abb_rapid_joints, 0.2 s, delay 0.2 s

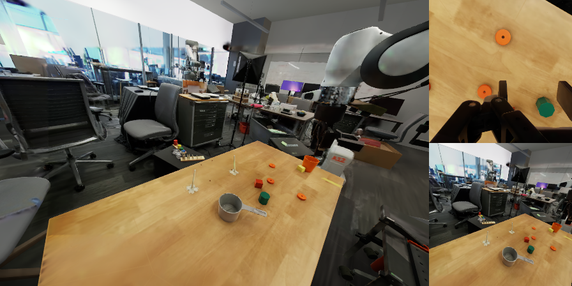R joints 2 2 -3 -138 -8 134 -26, 467 -27 257, -10 -10 -99, -50 86 -4, 56. Camera 385 557 452, 66 -61 -44, -63 -77 12
MoveAbsJ [2.1,1.8,-3.3,-137.5,-8.2,134.0,-25.7], vmax, fine, tool0;
g_MoveTo 55.7;

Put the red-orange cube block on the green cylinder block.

MoveAbsJ [1.3,27.7,0.4,-122.3,-3.1,148.8,-36.0], vmax, fine, tool0;
g_MoveTo 55.5;
